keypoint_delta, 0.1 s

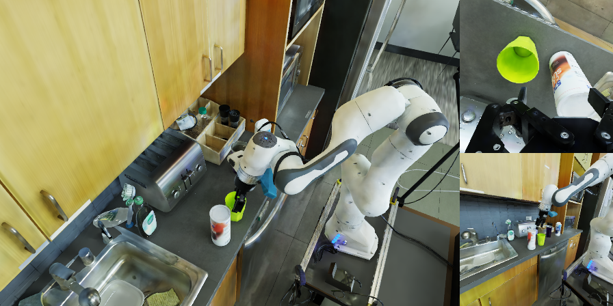R 20 957 683, -26 96 5, -12 2 -99, 86. Camera 1282, 0 72 70, 100 0 0

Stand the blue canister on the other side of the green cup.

R540493579513503499490498503
